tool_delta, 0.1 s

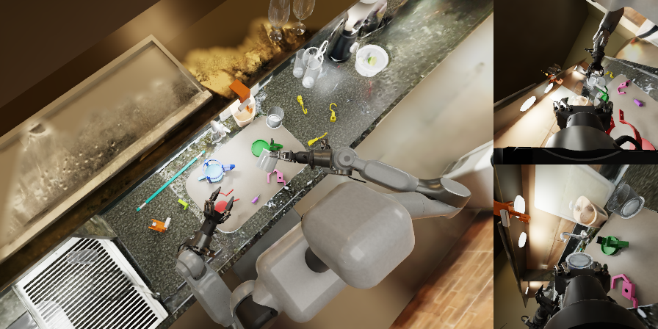R 92 1109 374, -91 37 18, 40 90 18, 75. L -78 1061 206, 45 0 89, 51 82 -25, 89. Camera 1272, 0 96 29, 100 0 0

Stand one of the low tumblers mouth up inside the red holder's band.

R501492504502499505459 L502503514497502504500
